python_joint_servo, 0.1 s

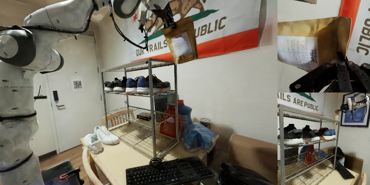R joints -18 8 -23 -67 56 125 26, 652 -337 785, 95 6 -32, 30 18 94, 3. Camera 86 -651 527, 67 73 -12, 73 -68 -7
arm.servo_j([-0.306, 0.144, -0.402, -1.163, 0.978, 2.190, 0.453])
arm.gripper.move(0.003)

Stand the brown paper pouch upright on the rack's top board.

arm.servo_j([-0.258, 0.238, -0.394, -0.934, 0.877, 2.225, 0.701])
arm.gripper.move(0.000)
